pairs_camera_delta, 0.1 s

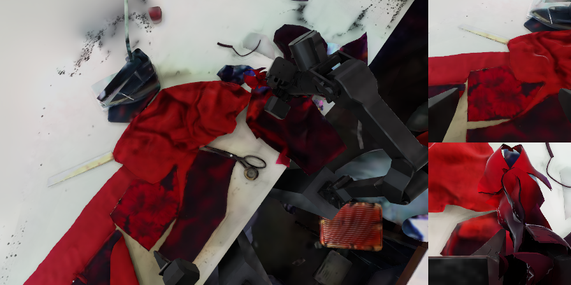R 178 -170 643, -31 -20 93, 46 -89 -4, 13. L -142 258 430, -52 -37 77, 68 -72 11, 86. Camera 836, 0 -15 -99

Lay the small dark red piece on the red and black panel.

R: position x=-4 y=+2 z=-6 rotation rx=+0.1 ry=+0.2 rz=+0.7 grip=-13 | L: position x=+1 y=+1 z=-2 rotation rx=-0.5 ry=+0.4 rz=+0.0
